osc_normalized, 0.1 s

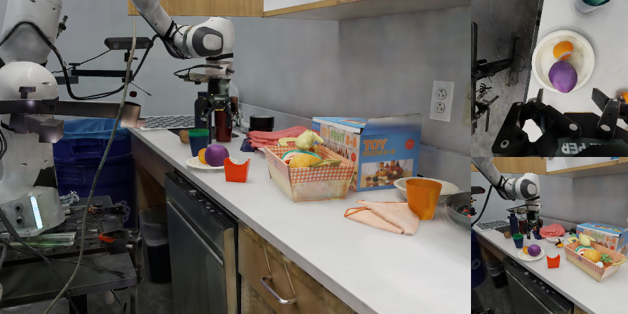R 550 215 136, -6 -1 -100, 96 28 -6, 87. Camera 90 -1118 372, 36 91 -23, 93 -37 0

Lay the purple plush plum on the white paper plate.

done
